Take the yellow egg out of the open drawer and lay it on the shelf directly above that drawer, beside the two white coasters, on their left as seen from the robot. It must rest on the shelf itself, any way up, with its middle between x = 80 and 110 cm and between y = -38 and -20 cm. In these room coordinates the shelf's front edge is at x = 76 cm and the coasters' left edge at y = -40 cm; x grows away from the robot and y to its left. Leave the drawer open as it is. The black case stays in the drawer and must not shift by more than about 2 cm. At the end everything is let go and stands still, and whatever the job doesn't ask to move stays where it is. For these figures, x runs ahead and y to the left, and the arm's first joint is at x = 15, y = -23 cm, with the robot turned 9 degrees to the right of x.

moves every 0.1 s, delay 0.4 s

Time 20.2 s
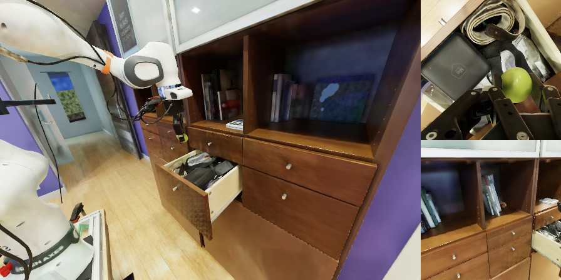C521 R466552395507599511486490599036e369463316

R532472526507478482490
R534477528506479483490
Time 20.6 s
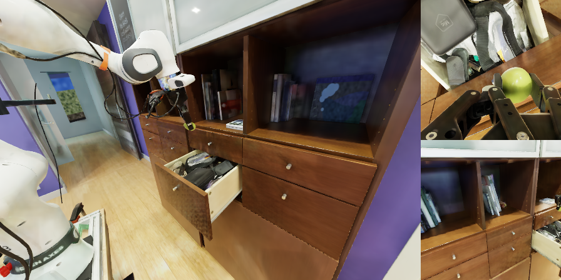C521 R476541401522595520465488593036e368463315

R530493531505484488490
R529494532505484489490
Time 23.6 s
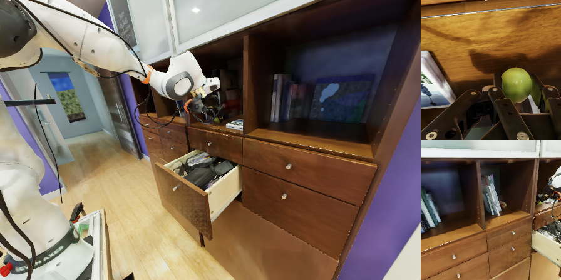C521 R509544431539582541432495574036e394467334

R497499497
R498499498
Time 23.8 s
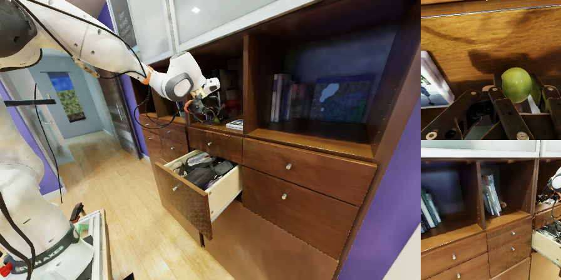C521 R509545431540582542432495573036e394467334

hold
hold
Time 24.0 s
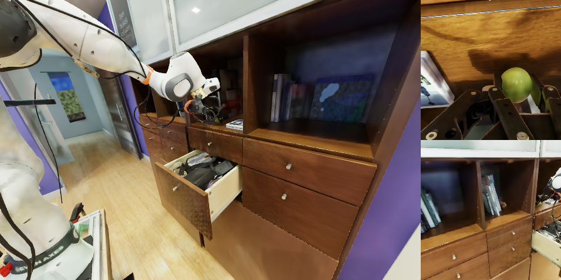C521 R509545431540582542432495573036e394467334

hold
hold
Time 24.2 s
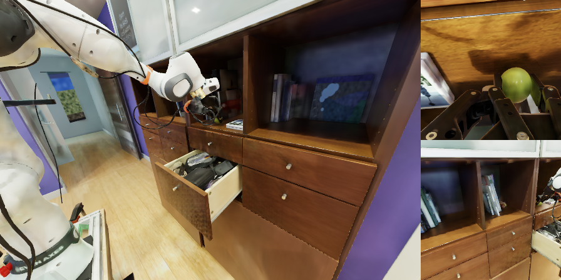C521 R508545431540582542432495573036e394467333

R500501501
R500502501
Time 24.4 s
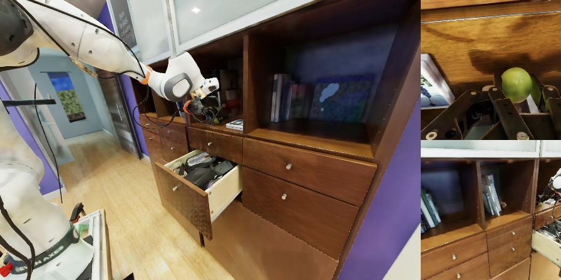C521 R508545431539582542432495573036e394467333

R500504501
R500505501
R500507501
R500508501
R500510501
R500511501
R500513501
R500500500
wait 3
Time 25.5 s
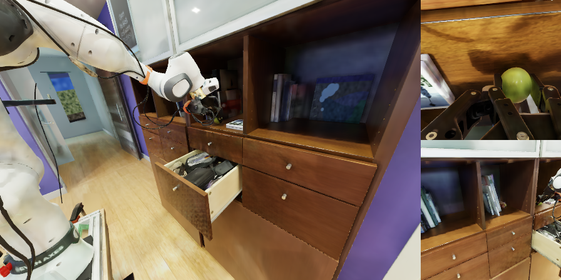C521 R508545431540581542432495573036e393467333

R500500500500500500514
R500500500500500500508
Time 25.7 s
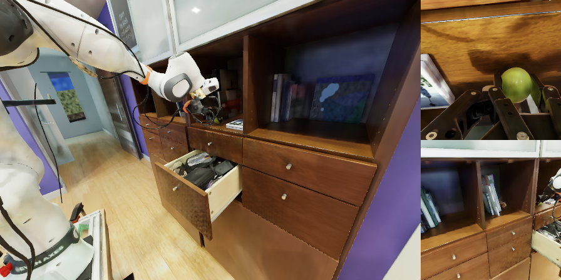C521 R508545431540581542432495573036e393467333

R500500500500500500507
hold
hold
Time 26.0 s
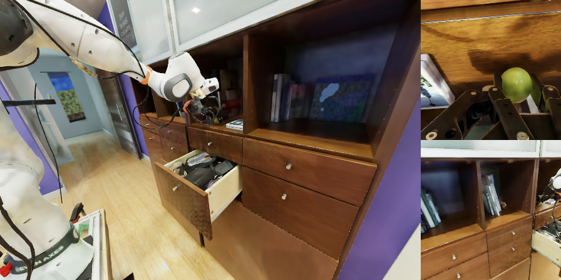C521 R508545431540581542432495573036e393467333

hold
hold
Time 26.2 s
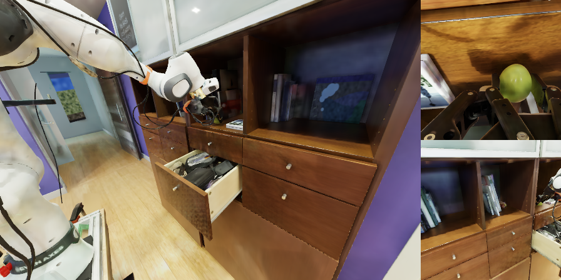C521 R508545431540581542432495573042e393467333

hold
hold
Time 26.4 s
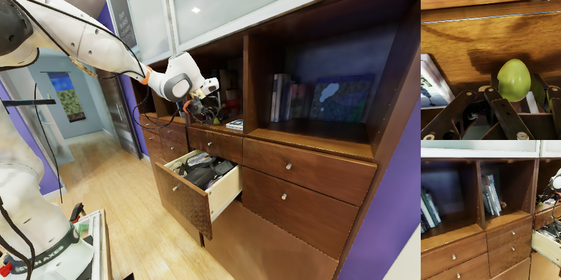C521 R508545431540581542432495573043e393467333

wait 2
R500500500500500500515
R500500500500500500515
R500500500500500500512
hold
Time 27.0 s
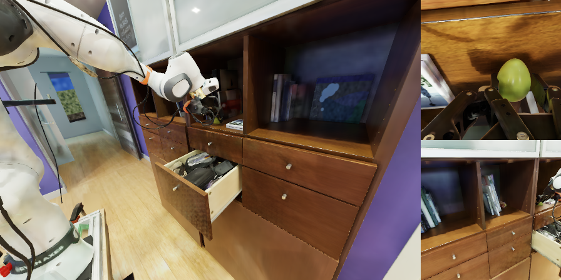C521 R508545431540581542432495573043e393467333

hold
hold
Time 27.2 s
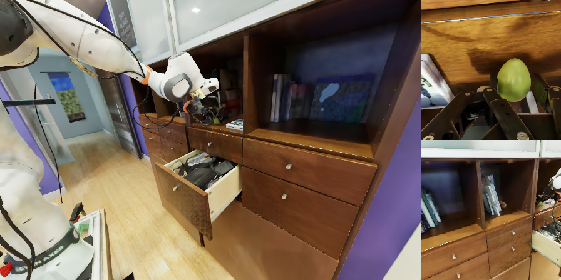C521 R508545431540581542432495573050e393467333

hold
hold
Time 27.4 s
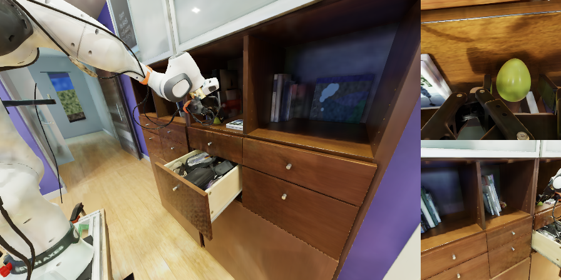C521 R508545431540581542432495573058e393467333

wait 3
R495491495500500500529
R491482490500500500529
R481469480500500500527
R473459471500500500518
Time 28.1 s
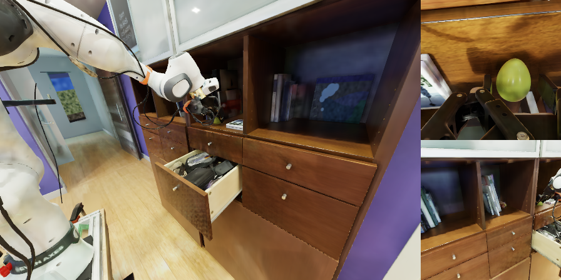C521 R508545431540581542432495573058e393467333

R466455461500500500510
R461455455
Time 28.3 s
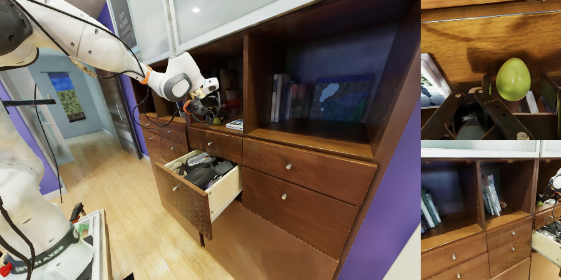C521 R508544430540581543432495573065e393467333

R463464456
R467472460
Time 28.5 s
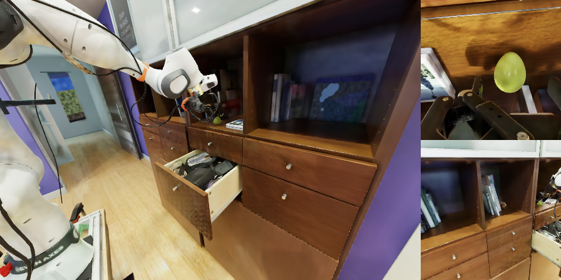C521 R506540429539581543431495573082e390466330

R479485472
R489495482
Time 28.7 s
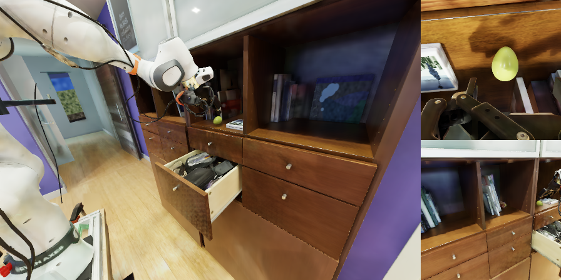C521 R501532425539581544431494572088e385464325

R498502490
R503505494
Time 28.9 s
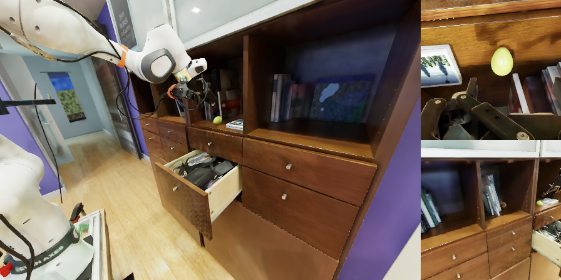C521 R496526419539581544431494572088e378463320

R506504496
R506502496
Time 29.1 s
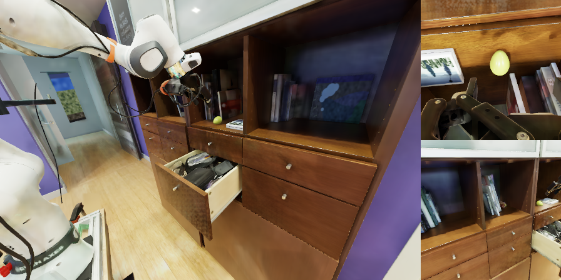C521 R492522415539581544431493572088e373463316

R506500497
R505500499
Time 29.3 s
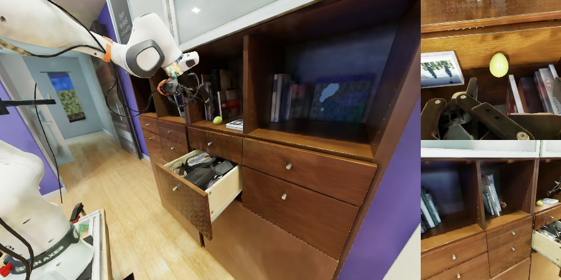C521 R490523414539581544431493572088e372463314

R504500501
R503500502
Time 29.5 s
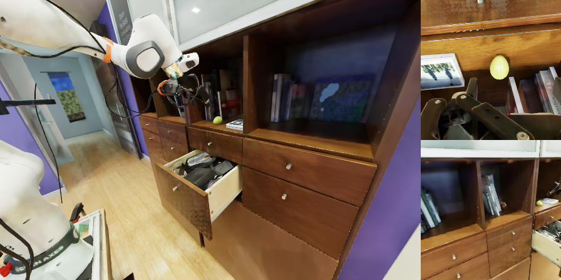C521 R490523414539581544431494572088e372463314

R503500502
R503500502
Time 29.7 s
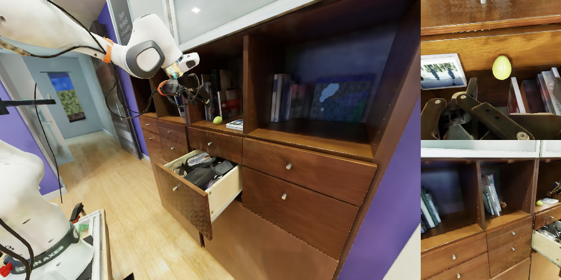C521 R491523413539581543431495572088e372463314

R503499502
R502499502
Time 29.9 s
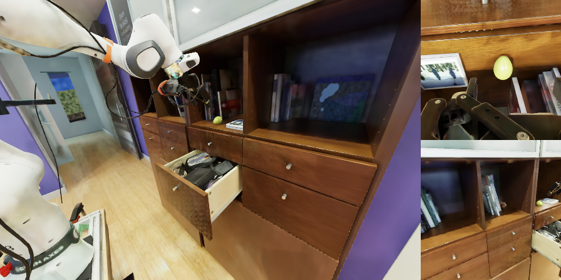C521 R491523413539581543431495572088e372463314

R502499502
R501499502
hold
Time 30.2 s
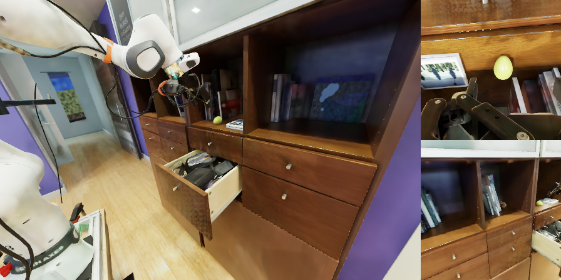C521 R491523413539581543431495572088e372463314

hold
hold
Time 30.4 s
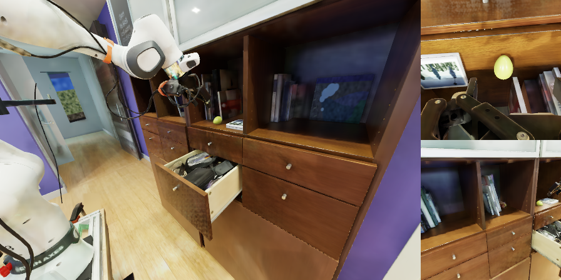C521 R492524413540581543431495572088e372463315

hold
hold
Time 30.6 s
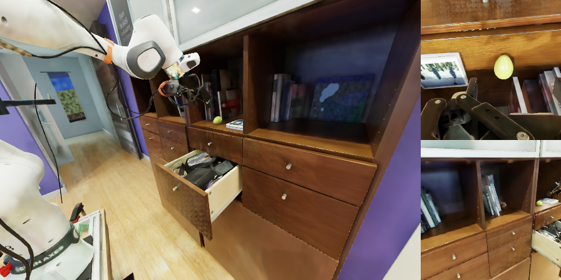C521 R492524413540581543431495572088e372463315

hold
hold
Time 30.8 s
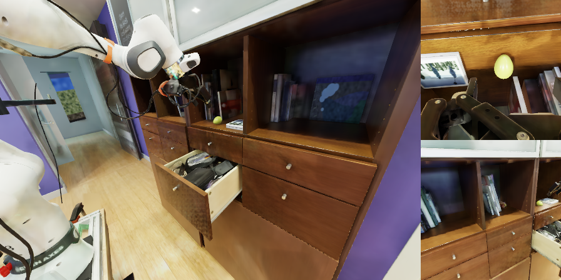C521 R492523413540581543431495572088e372463315

hold
hold
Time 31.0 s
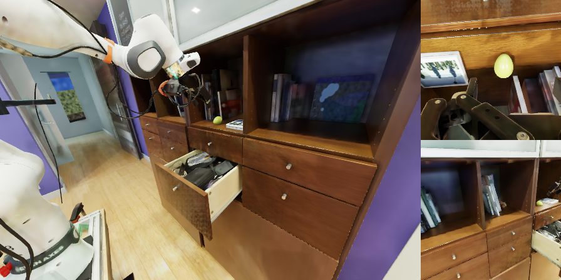C521 R492523413540581543431495572088e372463315

hold
hold
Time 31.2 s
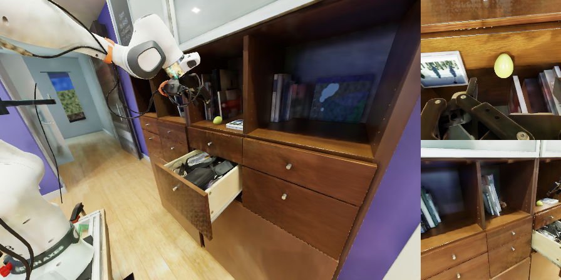C521 R492523413540581543431495572088e372463315

hold
hold
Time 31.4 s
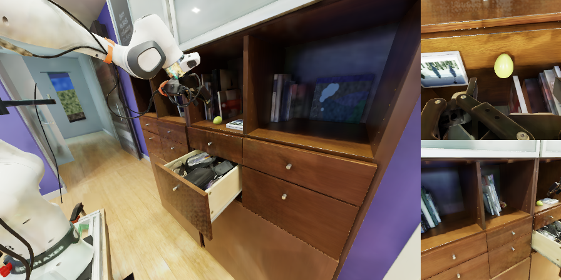C521 R492523413540581543431495572088e372463315

hold
hold
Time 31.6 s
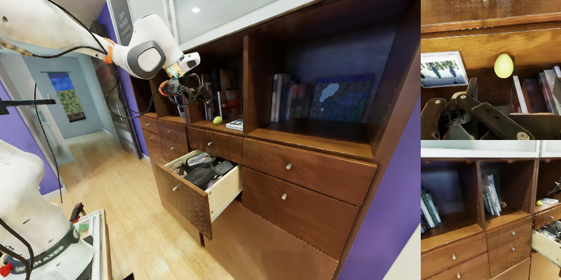C521 R492523413540581543431495573088e372463315

done
